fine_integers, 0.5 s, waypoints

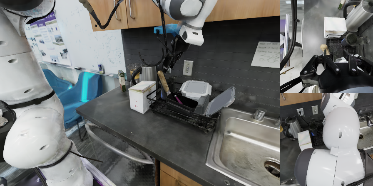R 507 -163 316, 10 45 -89, 99 -8 7, 63. Camera -64 -407 504, 71 53 -45, 57 -82 -7
50663,-16297,31606,-20516,-19208,-5689,6271

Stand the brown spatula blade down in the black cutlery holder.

50760,-16555,31787,-20531,-19234,-5686,6163
